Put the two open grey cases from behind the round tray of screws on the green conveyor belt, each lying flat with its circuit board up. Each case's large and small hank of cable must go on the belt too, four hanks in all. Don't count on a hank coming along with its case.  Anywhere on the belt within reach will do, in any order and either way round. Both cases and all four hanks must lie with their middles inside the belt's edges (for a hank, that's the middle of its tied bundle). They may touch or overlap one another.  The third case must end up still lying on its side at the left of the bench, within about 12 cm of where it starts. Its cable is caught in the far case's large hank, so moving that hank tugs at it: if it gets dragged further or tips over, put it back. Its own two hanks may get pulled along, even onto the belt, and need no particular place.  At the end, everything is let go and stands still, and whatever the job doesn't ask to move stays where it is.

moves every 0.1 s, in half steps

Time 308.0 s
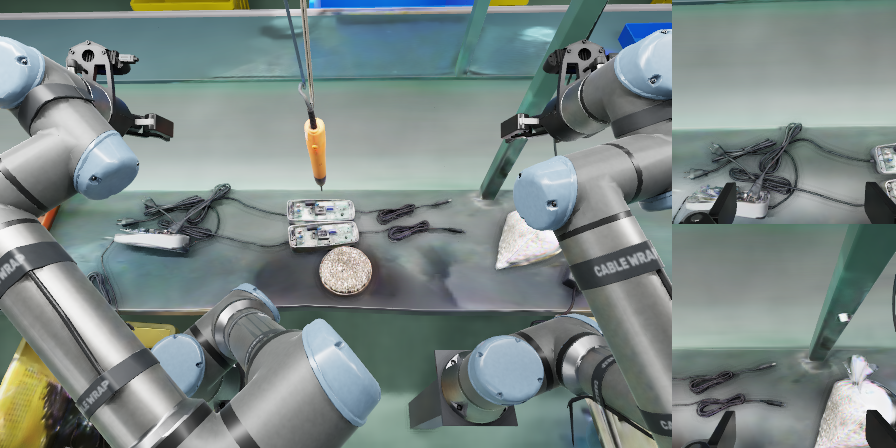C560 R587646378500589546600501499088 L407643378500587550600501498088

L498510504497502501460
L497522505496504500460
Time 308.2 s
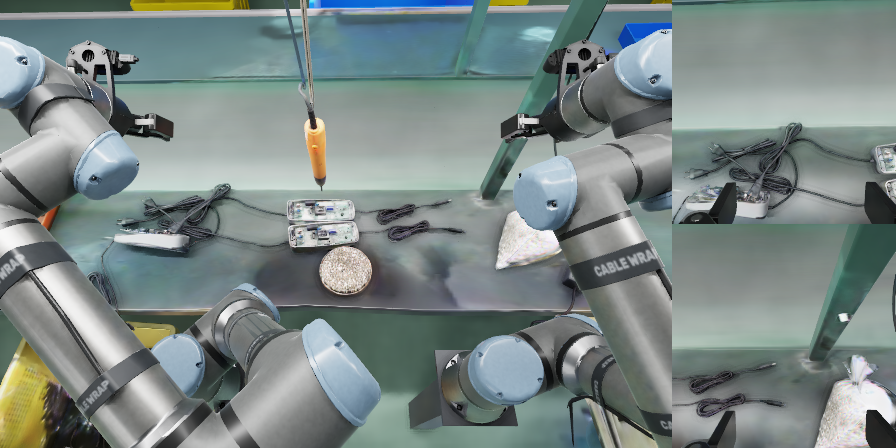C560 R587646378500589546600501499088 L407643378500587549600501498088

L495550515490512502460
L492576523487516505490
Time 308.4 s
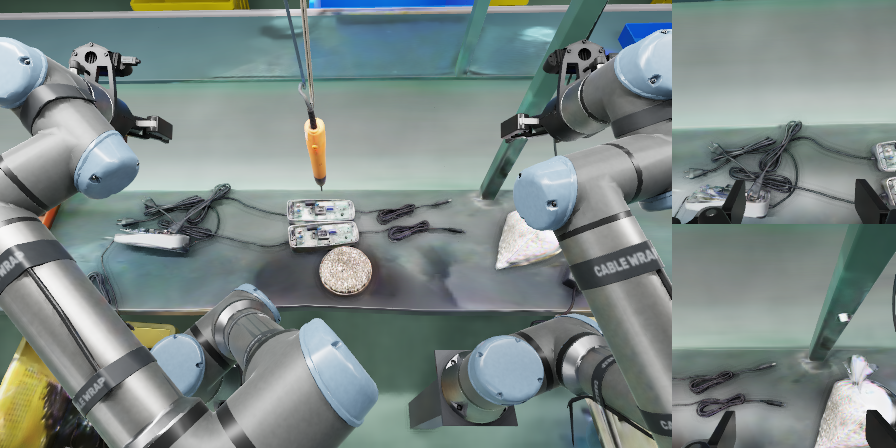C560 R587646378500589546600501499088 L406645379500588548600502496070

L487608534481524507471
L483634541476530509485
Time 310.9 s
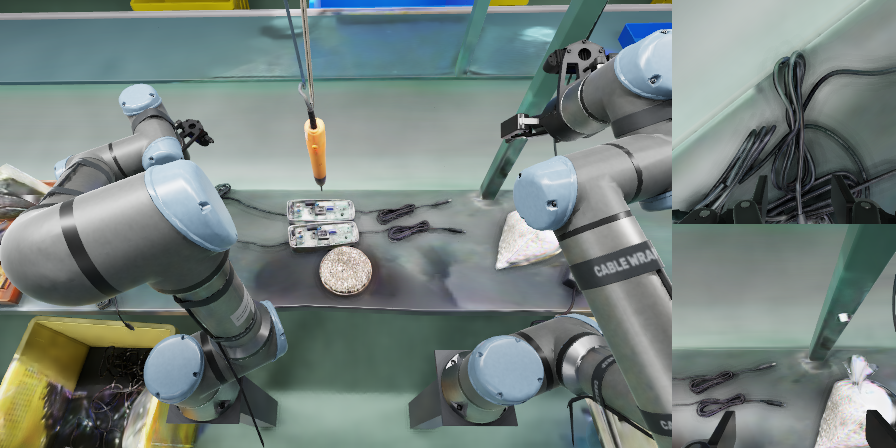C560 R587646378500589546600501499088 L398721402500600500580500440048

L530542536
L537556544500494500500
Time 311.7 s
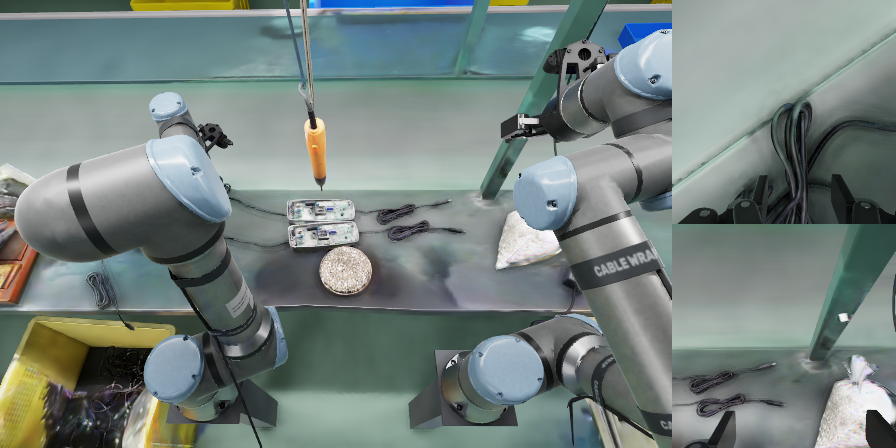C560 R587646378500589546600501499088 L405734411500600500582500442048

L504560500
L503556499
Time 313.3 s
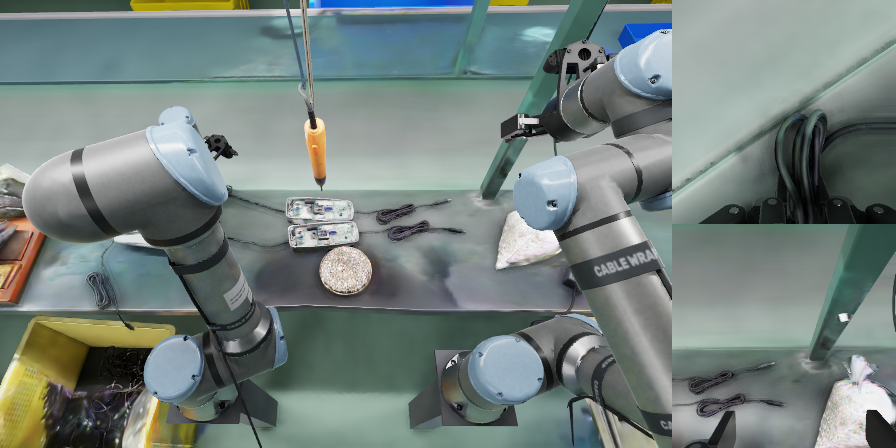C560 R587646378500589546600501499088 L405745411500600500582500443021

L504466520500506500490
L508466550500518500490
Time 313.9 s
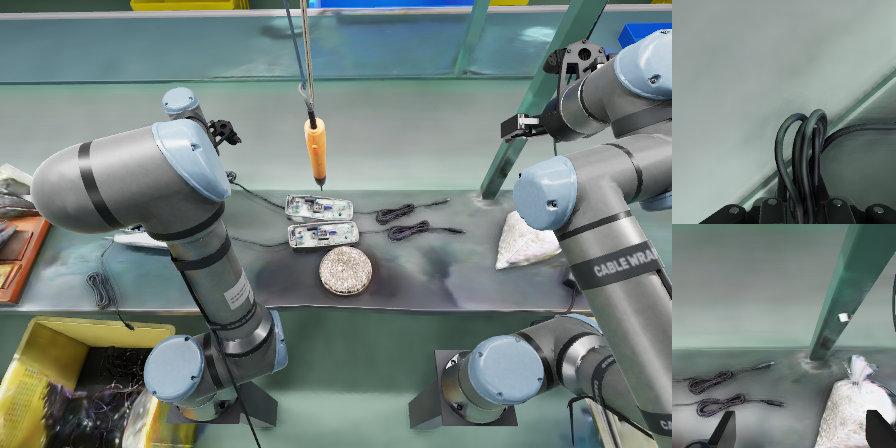C560 R587646378500589546600501499088 L407740423500600500573499431021

L526504629502546501490
L522516614502540501490
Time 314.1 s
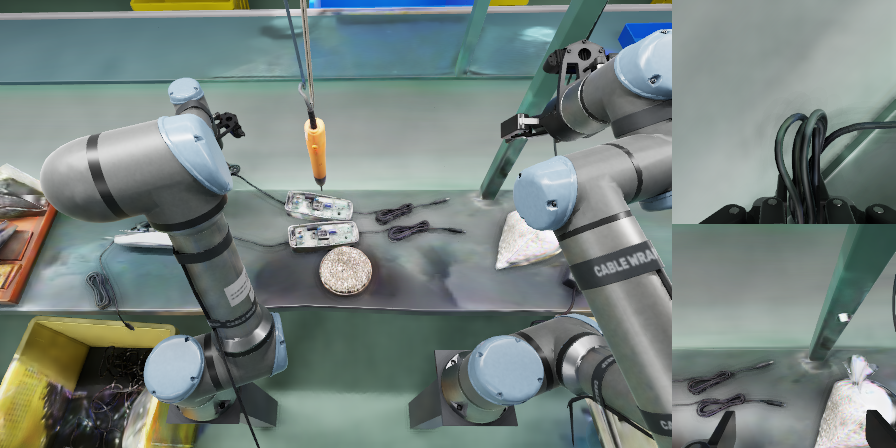C560 R587646378500589546600501499088 L409740431500600500565499424021

L520526600502534501490
L514532570500522500490
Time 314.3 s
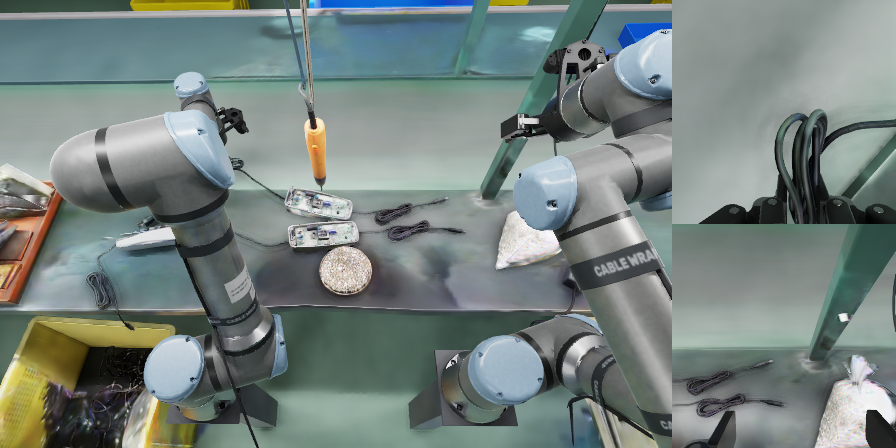C560 R587646378500589546600501499088 L410742437500600500560500420021

L509538546500514500490
L506536525500508500490
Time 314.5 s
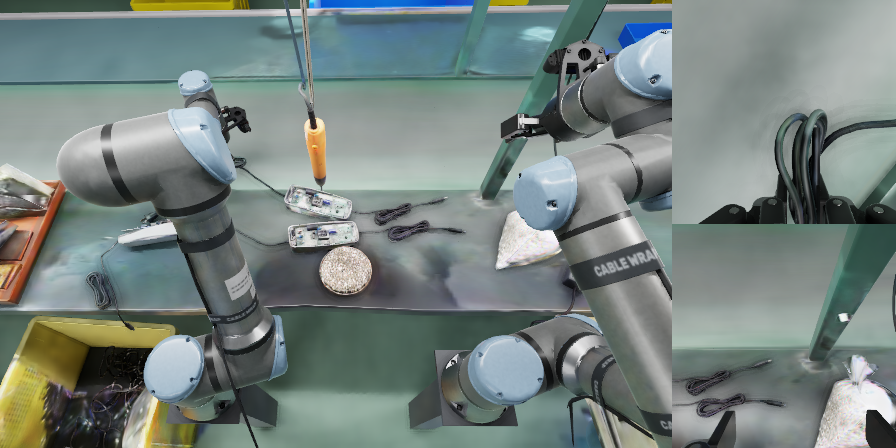C560 R587646378500589546600501499088 L411744440500600500557500418021

L502534514
L501524507500502500524
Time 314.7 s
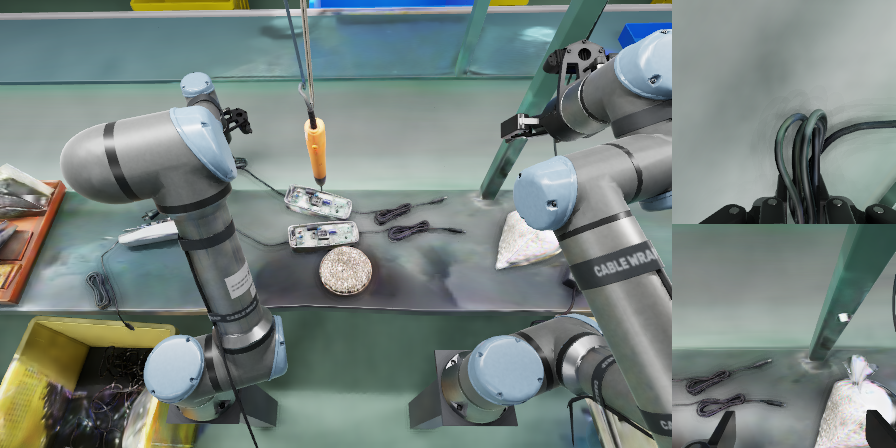C560 R587646378500589546600501499088 L411746441500600500556500417021

L500516504500500500524
L499508502500500500524
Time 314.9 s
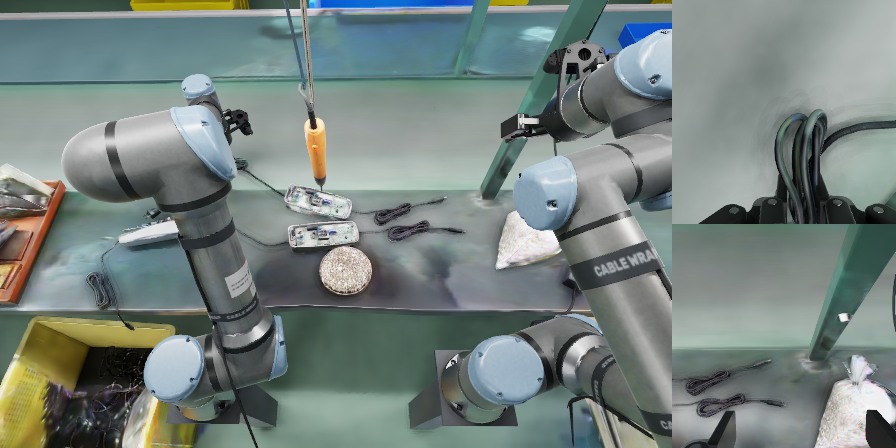C560 R587646378500589546600501499088 L411748441500600499556499417023

L499504502500500500524
L499500502502500501519
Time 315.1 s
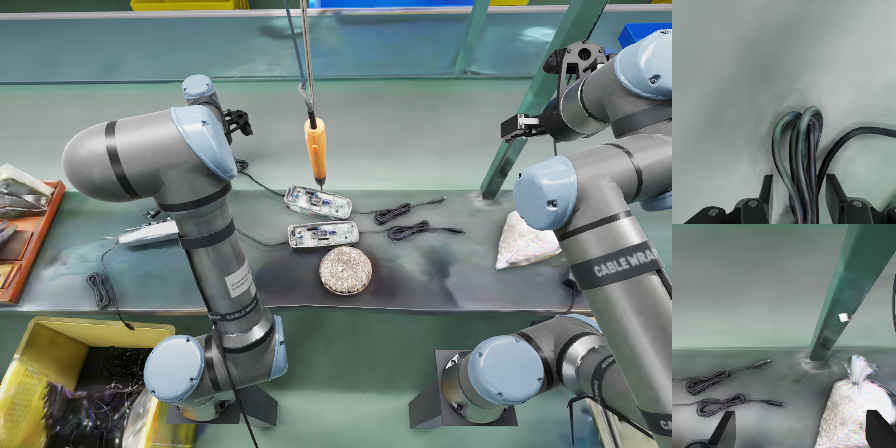C560 R587646378500589546600501499088 L411748441500600500556499417042

hold
hold
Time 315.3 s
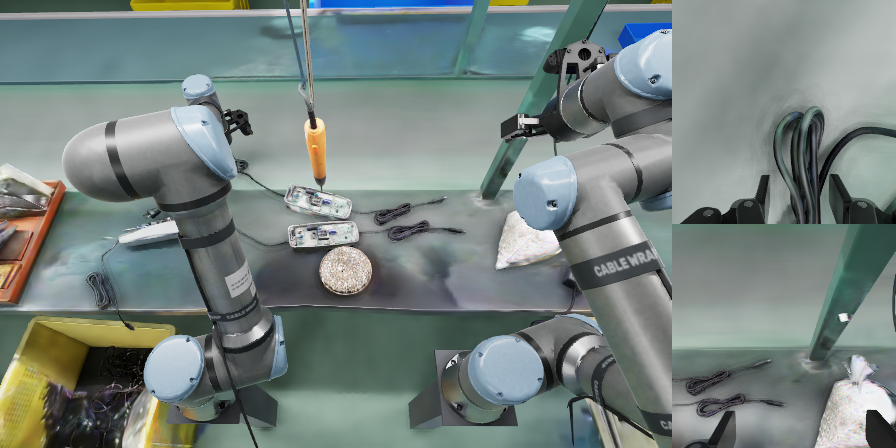C560 R587646378500589546600501499088 L411748441500600500556500417045

hold
hold
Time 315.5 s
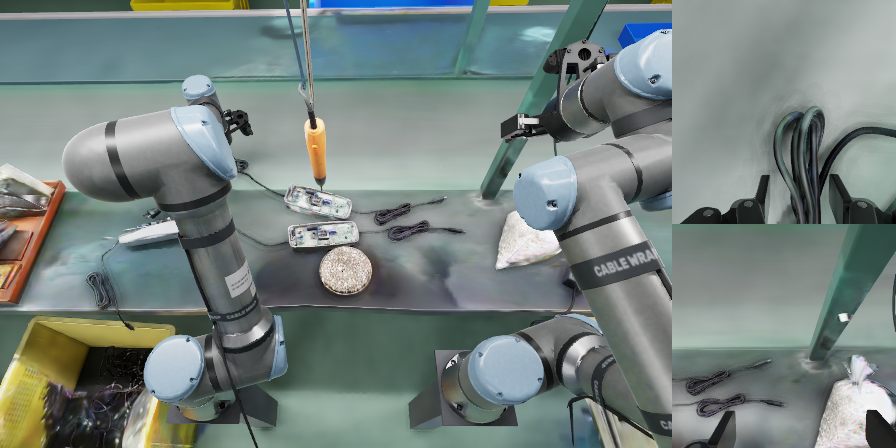C560 R587646378500589546600501499088 L411748441500600500556500417045

hold
R495508502497504501460 L503480499
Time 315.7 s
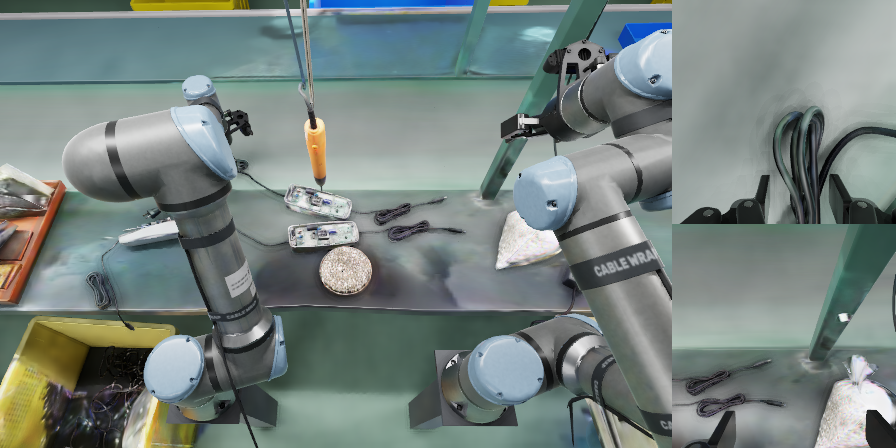C560 R587646378500589546600501499088 L411748441500600500556500417045

R489518506497506503460 L503460499
R474542512490516507460 L509430495
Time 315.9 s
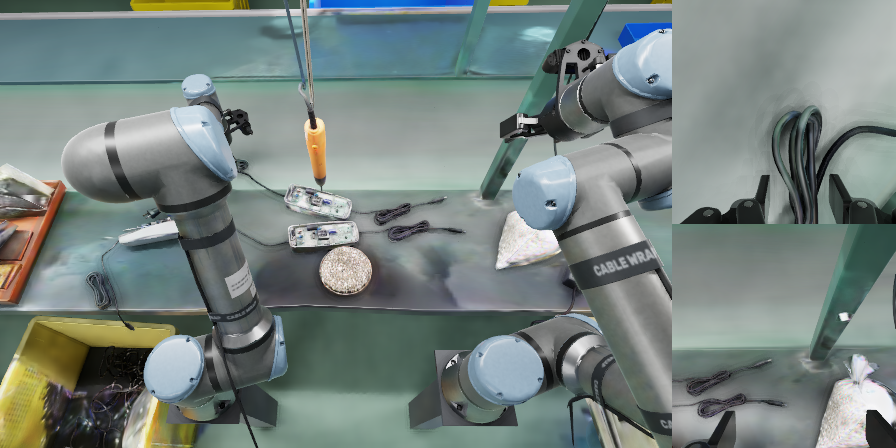C560 R587647378500589546600502498083 L411746441500600500556500417045

R462564520485524509490 L511406494
R445592528479536512466 L519404491499504497540
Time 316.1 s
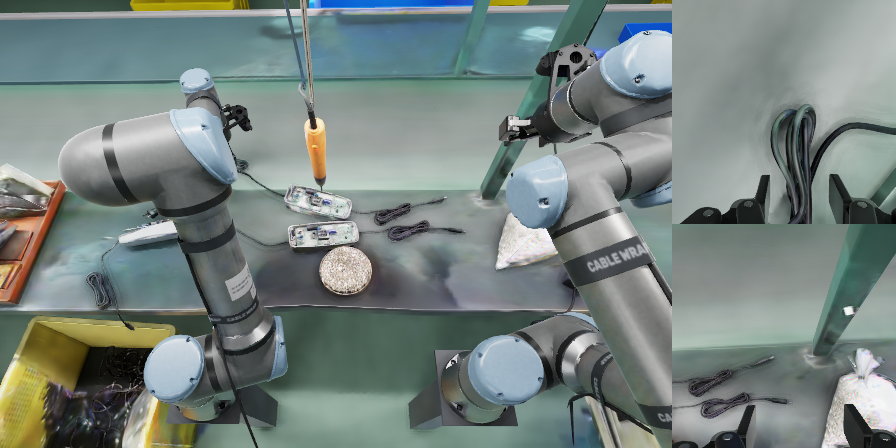C560 R585649379500590544600503495063 L412743441500600500556500417045

R431614534473544516481 L526410486501508494540
R417636541467552520500 L547422475502520486540
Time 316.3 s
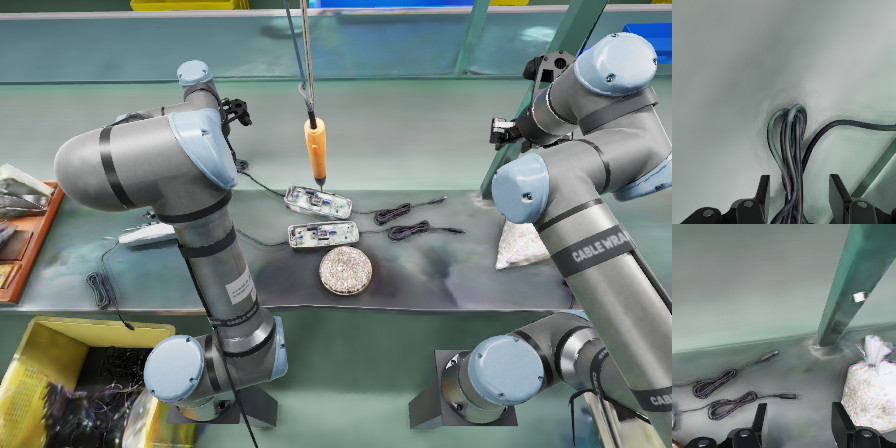C560 R581657381501592539599506484047 L413736440501600500555500416050

R406654547463560523500 L562432465503534475540
R397670551460566525500 L584442453505548465533
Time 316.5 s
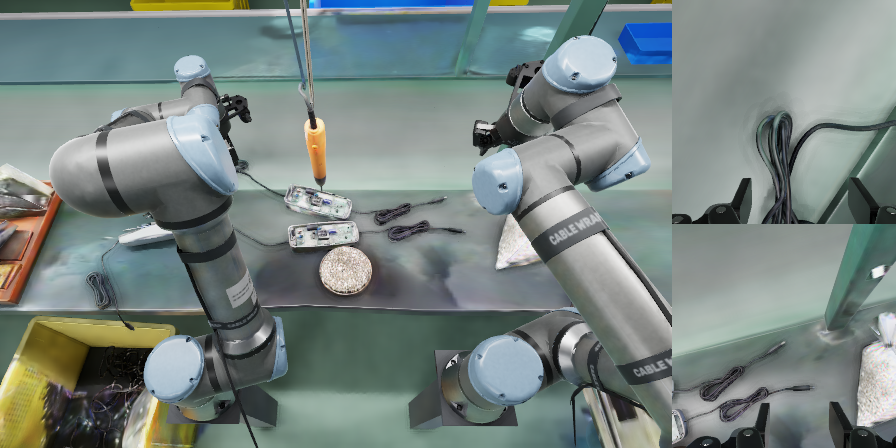C560 R575666384500595531596509472044 L417731438505600501549498413076

R390680553457570526500 L598450442507558457519
R386688555457572526500 L603462440508562453505
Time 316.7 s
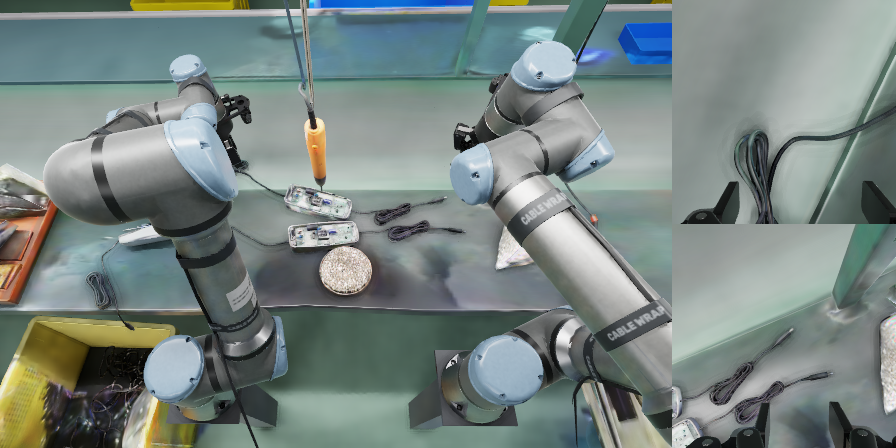C560 R569676387499597523590511458044 L423728435514599500539495408086

R384692556454574527500 L606470437508562453500
R384690555455572526500 L606480437508562453500
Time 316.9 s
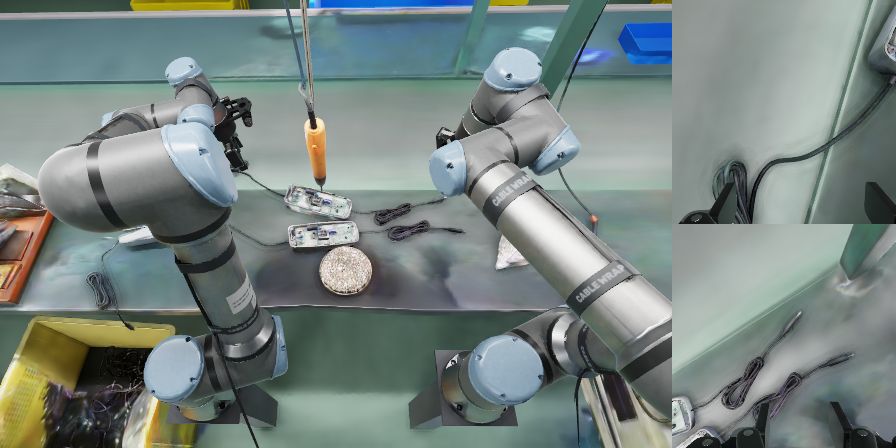C560 R562688391496599514582511444044 L429726431524597500525493403088

R385686553455572526500 L607488435508562455500
R393676550458568525500 L610496434507562452500
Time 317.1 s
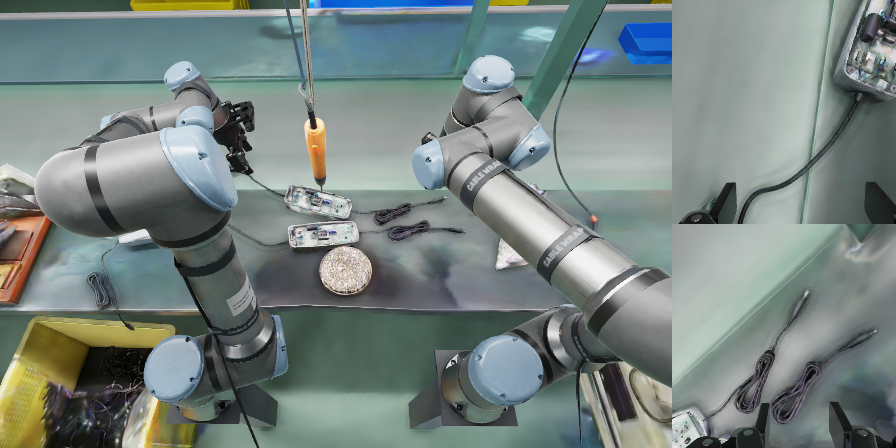C560 R555699394492600506572510431044 L436726427533595497512493401088

R399666548460564524500 L612500433507562452500
R411644545466556522500 L609502436508558455500
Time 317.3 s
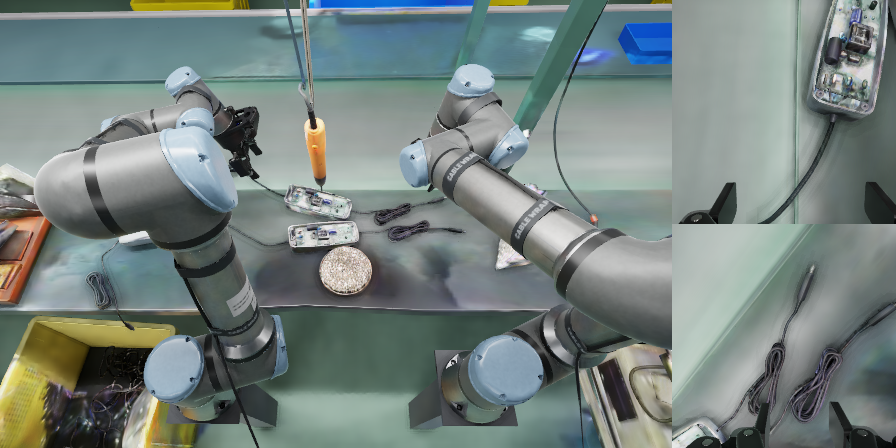C560 R549709397487599498561507421044 L442726423541591494498494400088

R420626540469550519500 L604502438507556457500
R438598533478540514500 L586502447505546465500
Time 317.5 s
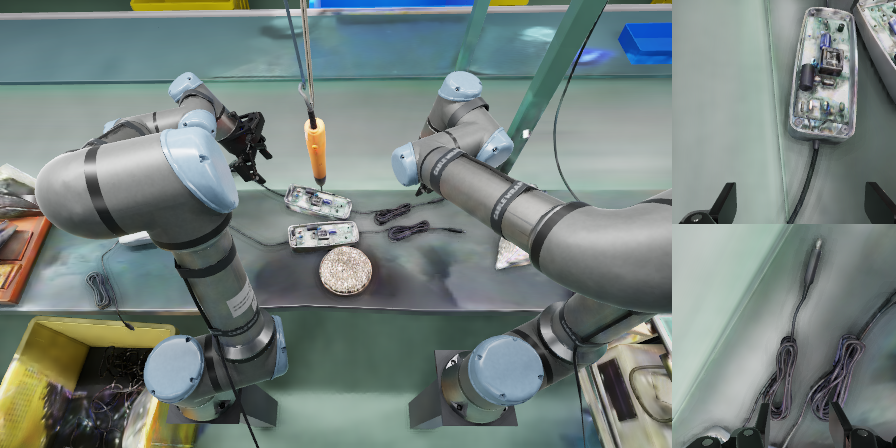C560 R544717399483598493552503415044 L449726419548587490486496401088

R452576527482530511500 L570502458504538471500
R470548517490520508500 L547502471502524481500
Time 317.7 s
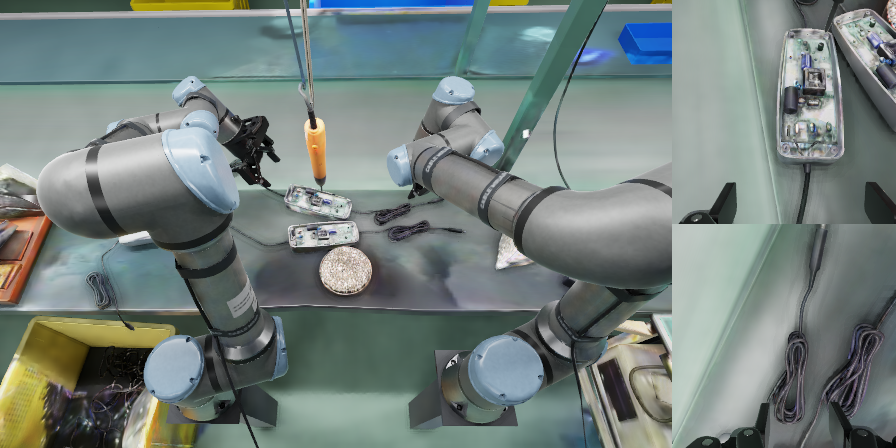C560 R541722401480598491546501411044 L453726417553584486477499403088

R482528511494512504500 L530502483501514487500
R490514507497506503500 L516502490501508494500
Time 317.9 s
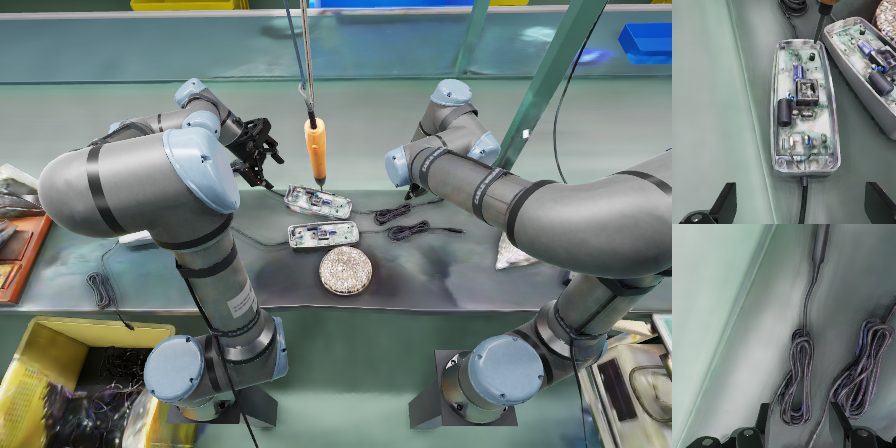C560 R539724402479597490543500410044 L455726415554583485474500404088

R494506504 L509502495
R497502503 L503502497
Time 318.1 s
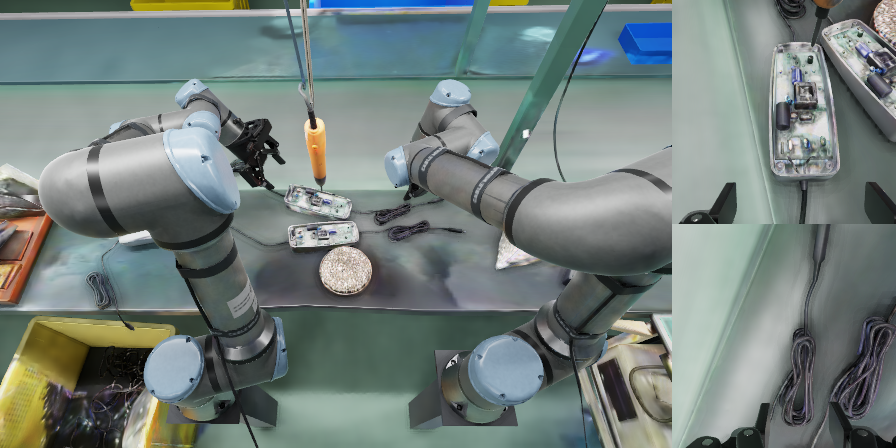C560 R539725402478597489543500410044 L456726415555582485473500404088

hold
hold
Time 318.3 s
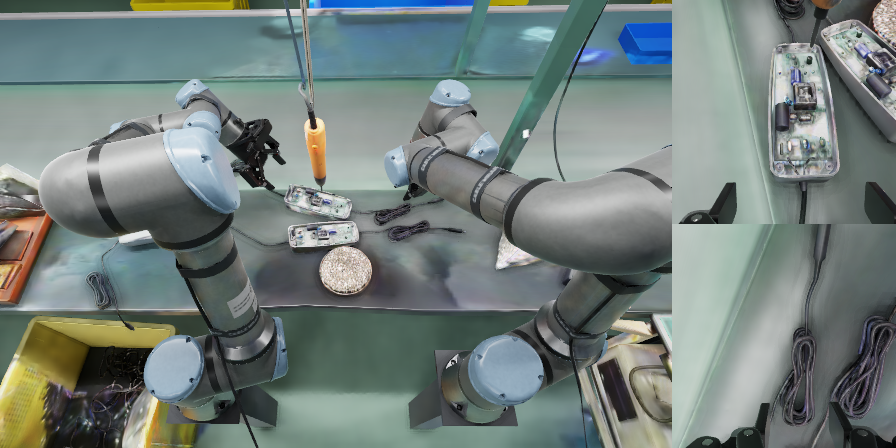C560 R539725402478597489543500410044 L456726415555582484472500404088

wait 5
R502508496500504500500 L505504498
R504516495500506500500 L509510495
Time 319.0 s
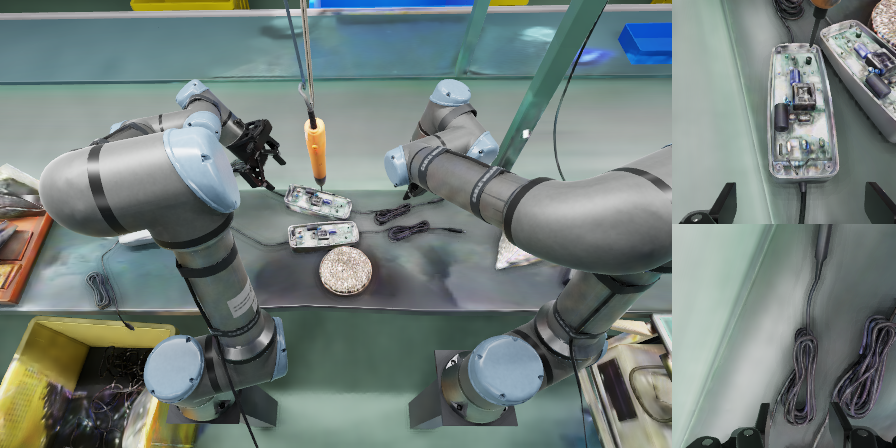C560 R539725402478597490542500409044 L456726415555582484472500404088

R506532492500512500500 L519522487
R510548487500516500500 L527534479
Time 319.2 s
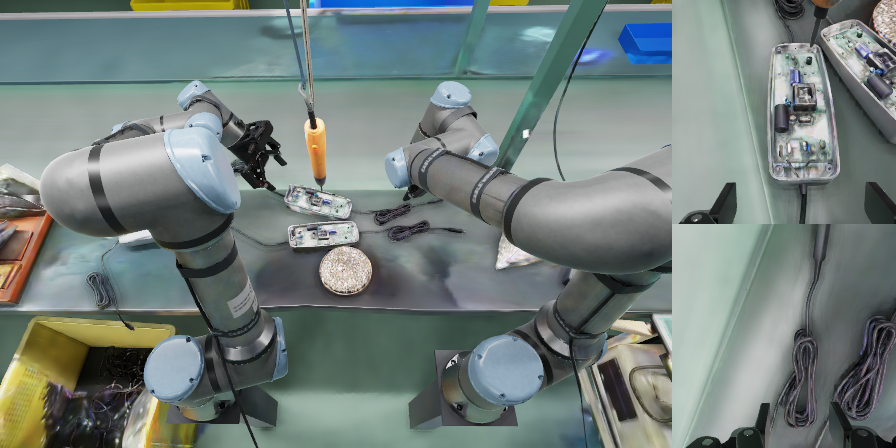C560 R539726402478597490541500409044 L456727415555582484472500404088

R511558485500518500500 L533542476
R511564485500516500500 L536548475
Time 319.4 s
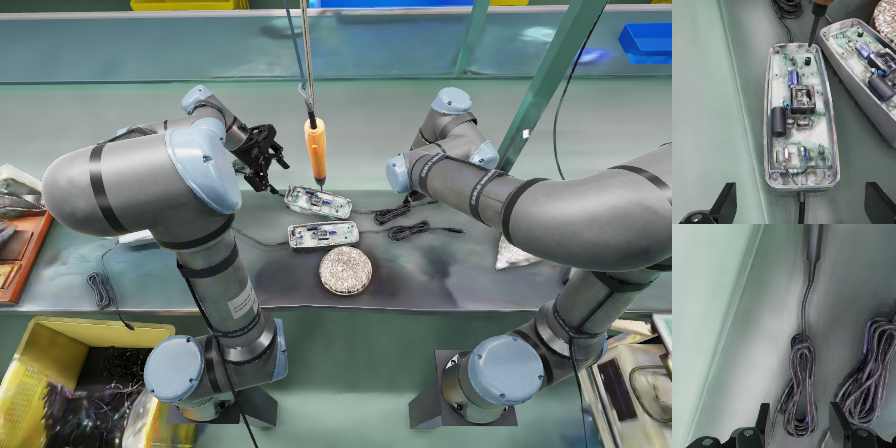C560 R540730401477597491537500407044 L459729413555582484472500404088

R506564487500512500500 L537550477
R503562488498508499500 L538552480
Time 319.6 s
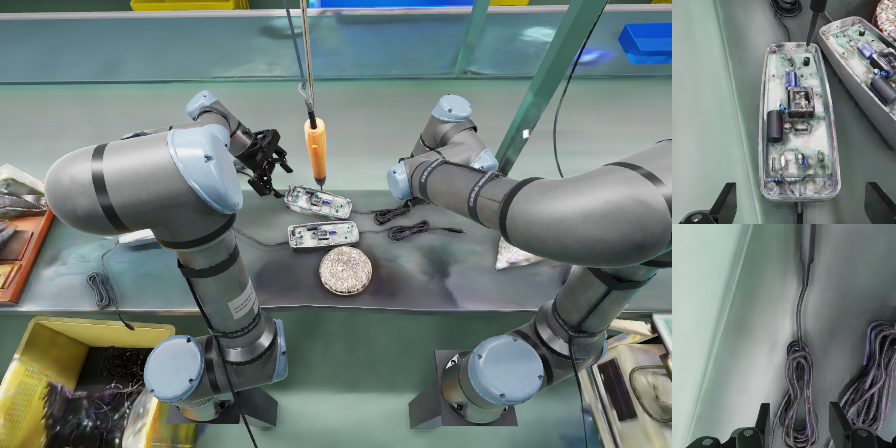C560 R540733401477597492534500406044 L461732412555582484472500404088

R498560490 L539554483
R493558490 L540556485
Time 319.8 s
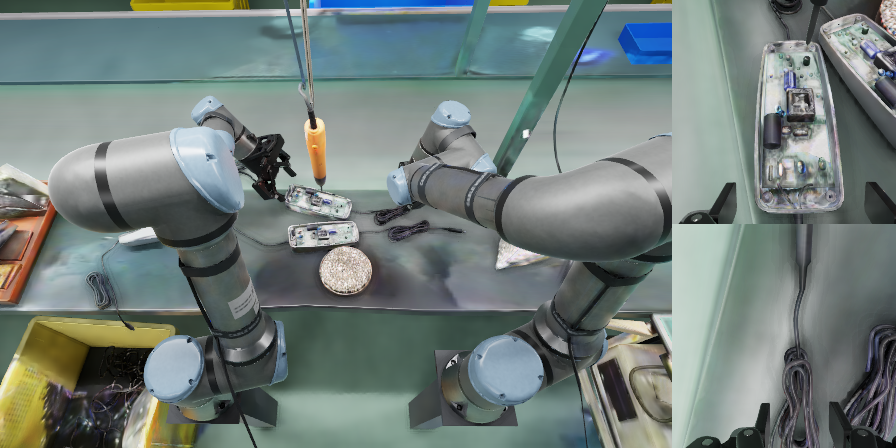C560 R540737400477597492533500406044 L463736411555582484472500404088

R491556491 L539556487
R488552492 L536554488
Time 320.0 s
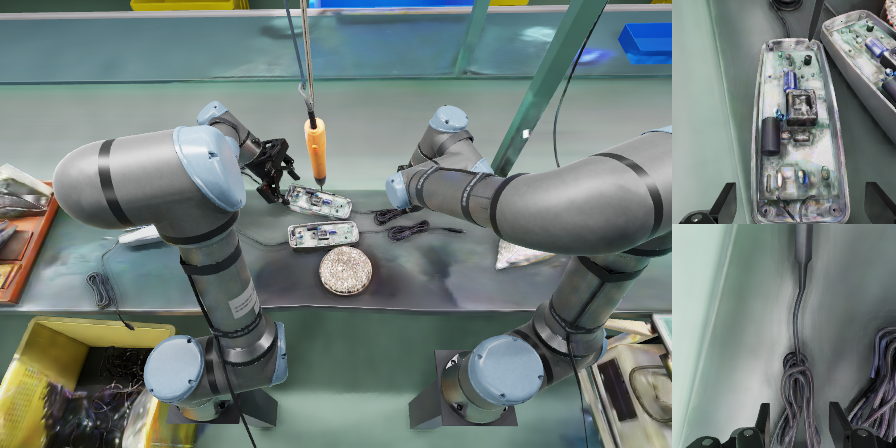C560 R539740400477597492533500405044 L465739410555582484472500404088

R488544492 L531546490
R489536495 L524538491
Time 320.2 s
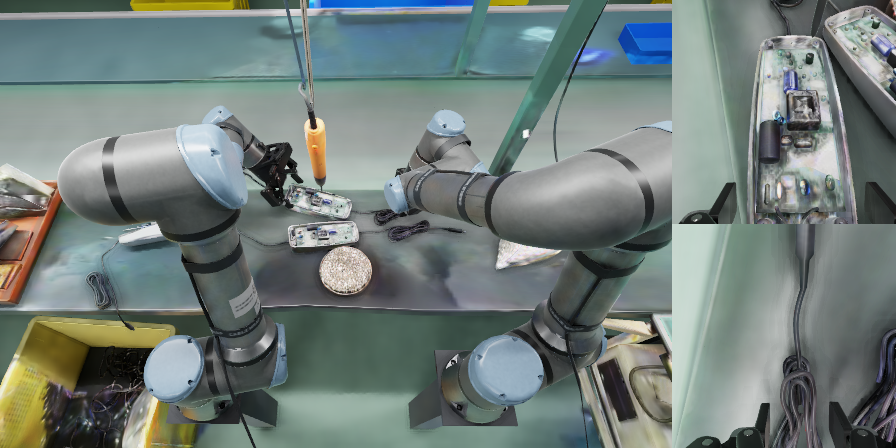C560 R539742400477597492533500405044 L467741410555582484472500404088

R494524495500500500460 L516524494500498500460
R495514496500500500460 L508512497500498500460
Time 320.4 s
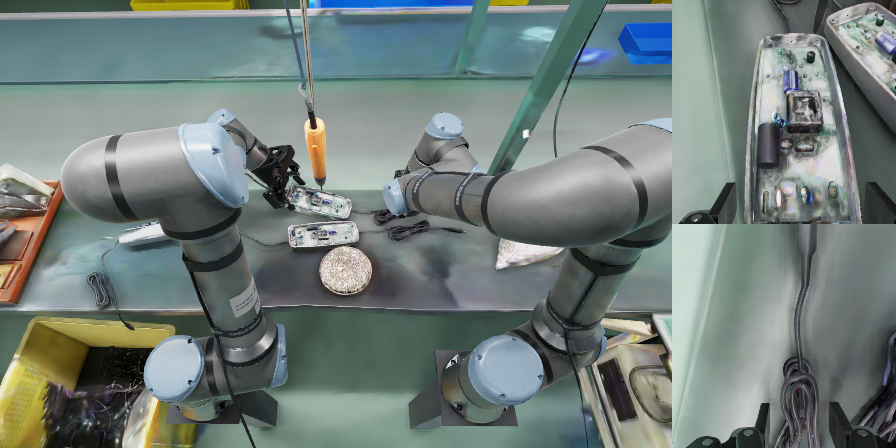C560 R538744400477597492533500405044 L468744409555582484473500404088

R497508497500500500460 L503504497500498500460
R499504497
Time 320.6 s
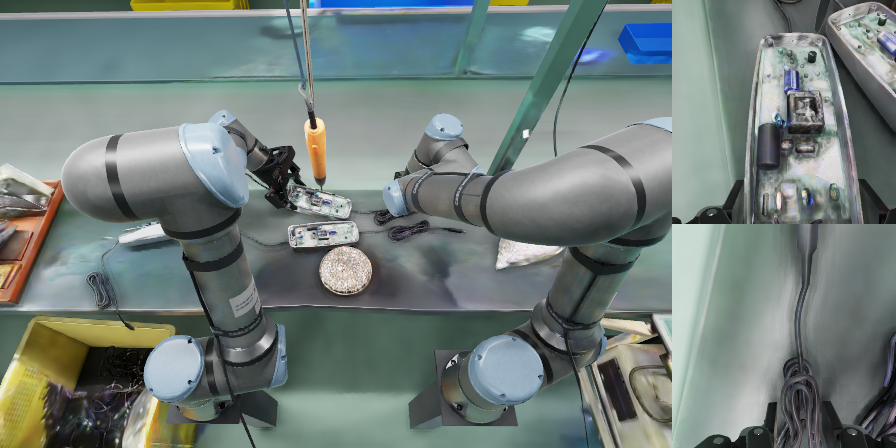C560 R538745400477597492532500405027 L469744409555582485473500404074

R500502496500500500466 L501500498500500500460
R500502496500500500480 L501500498500500500460
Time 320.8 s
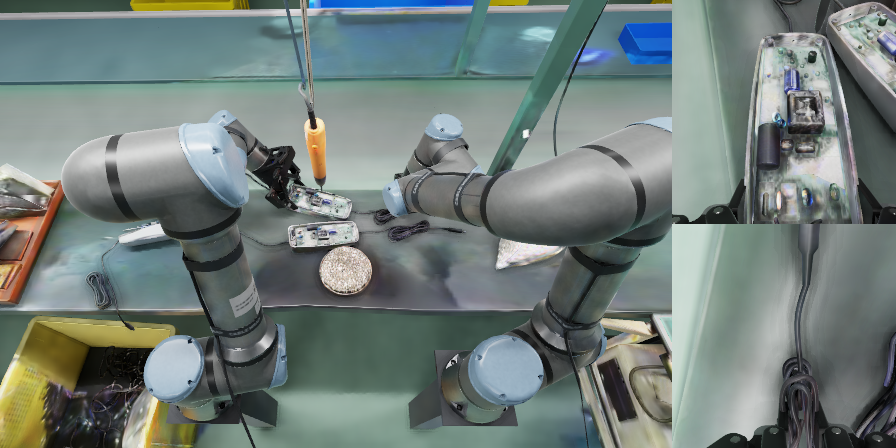C560 R538745400477597492532500405019 L469744409555582485473500404071

R500502496500500500481 L501500498500500500460
R500502496498500499481 L501500498500500500460
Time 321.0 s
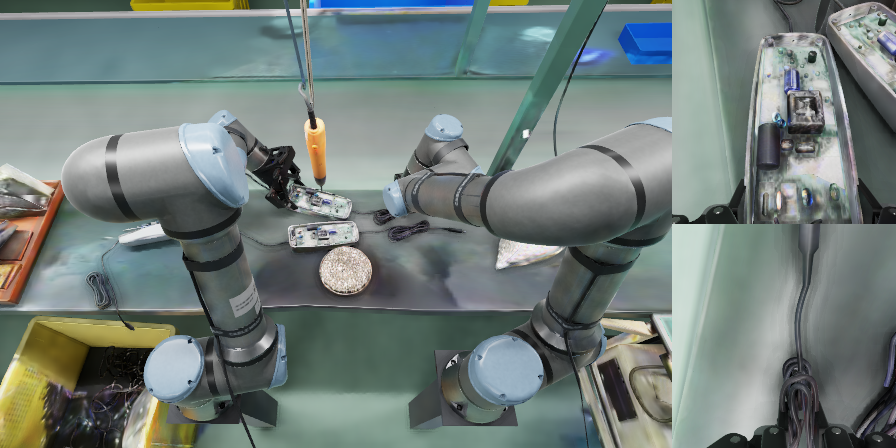C560 R538745400477597492532500405019 L469744409555582485473500404071

R501500498498500499481
R501500498
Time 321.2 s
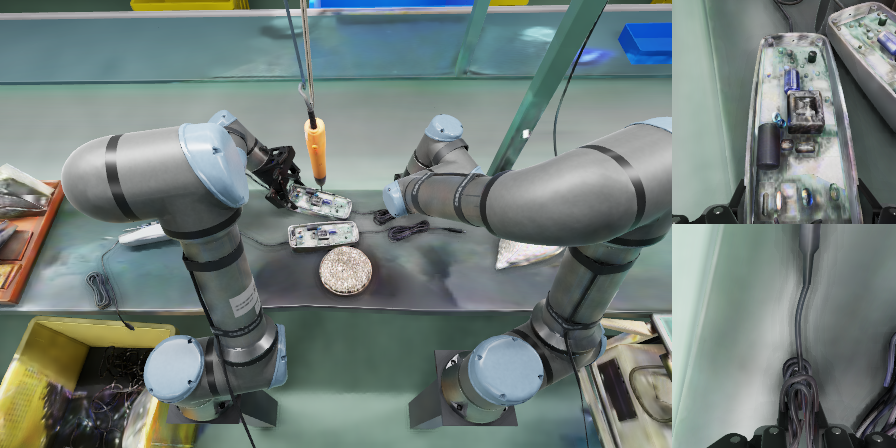C560 R538745399477597492532500405019 L469744409555582485473500404071

R501494503 L499496502
R500488509 L499490506
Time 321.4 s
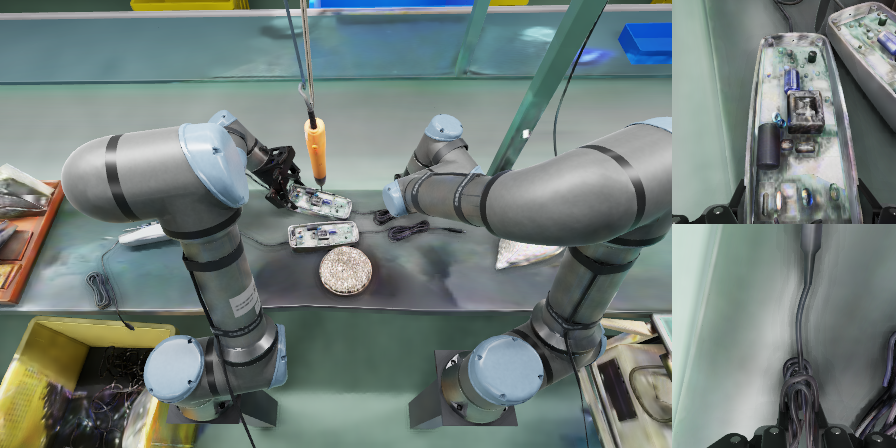C560 R538745399477597492532500405019 L469744409555582485473500404071

R499484522 L498486519
R497478534 L497482530
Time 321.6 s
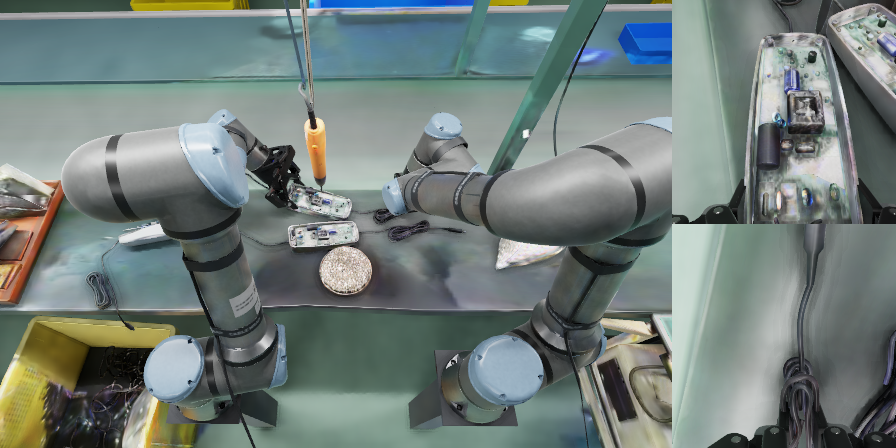C560 R538744400477597492532499405018 L469743410555582485473500404071

R493482572500502500490 L495484564500494500490
R491484606500504500490 L493488591500490500490
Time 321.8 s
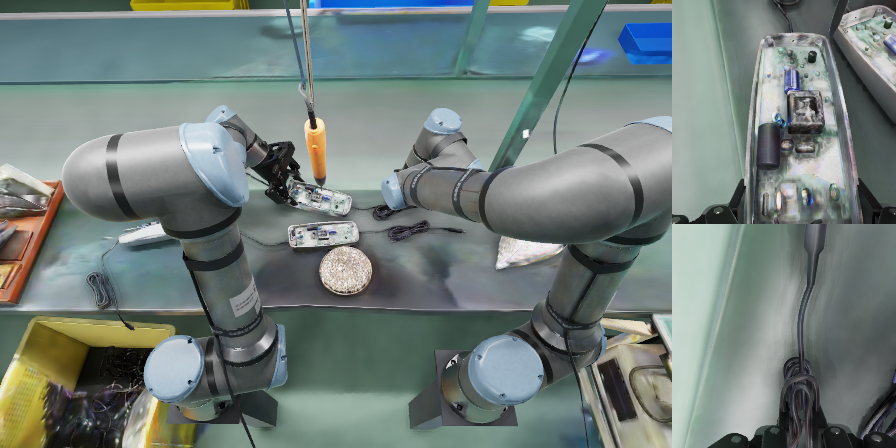C560 R538743403477597492532499405018 L468742413555582485474500404071

R487488653500508500490 L490492632500482500490
R483492690500512500490 L487494661500476500490
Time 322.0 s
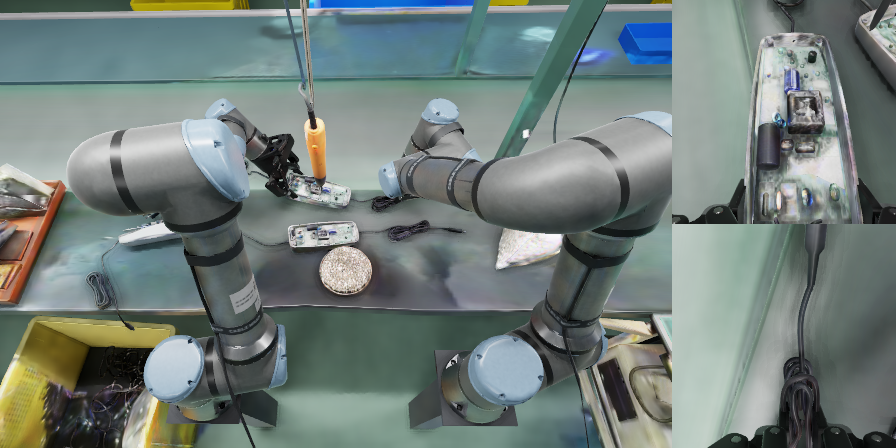C560 R537743409477597492531499405018 L468742418556582486476500403071

R481494707500512500490 L485496676500472500490
R481496712500514500490 L484498682500472500490
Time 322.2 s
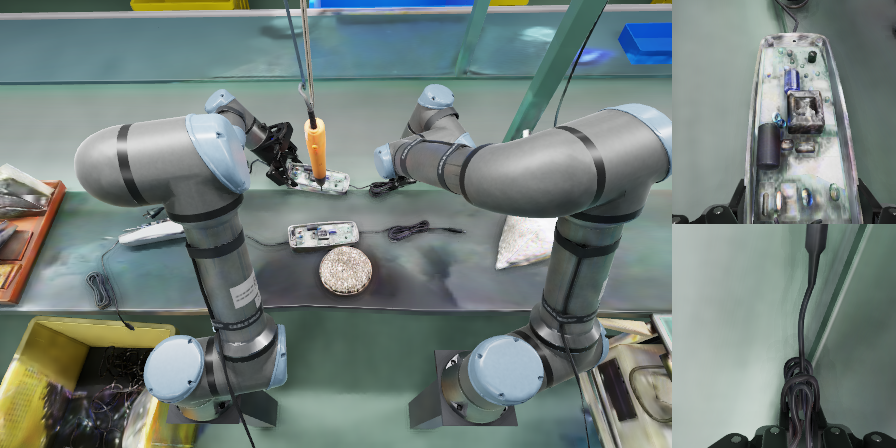C560 R535742424477597492528499404018 L467741430556582490482500402071

R483498704500512500490 L486500674500472500490
R485502694500512500490 L485504665500476500490
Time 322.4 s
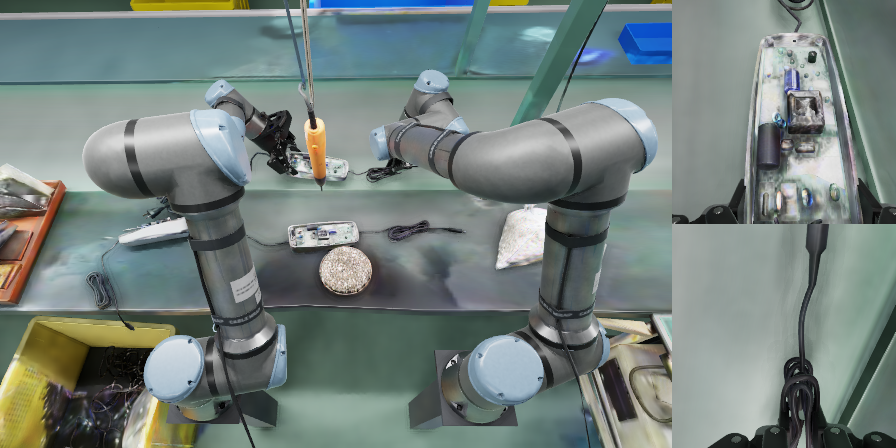C560 R534742437476597493526499403018 L466741441557582493488500401071

R486506679500510500490 L488508655500478500490
R488510669500510500490 L488514644500480500490
